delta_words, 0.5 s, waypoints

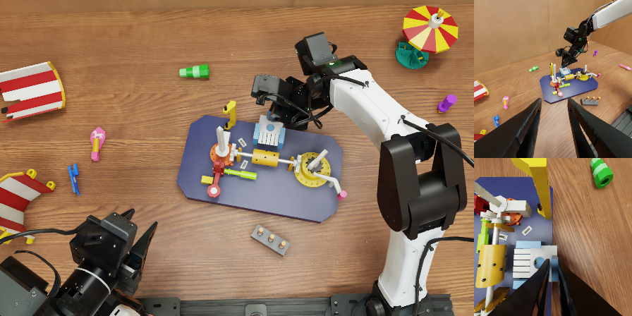R 80 814 386, -48 87 8, 18 1 98, 12. L -147 606 108, 43 41 80, 88 2 -48, 39. Camera 886, 0 94 33, 100 0 0

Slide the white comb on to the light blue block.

R left 6 near 20 tipnear 1 tipleft 1 open 1 L right 0 tipaway 0 open 1
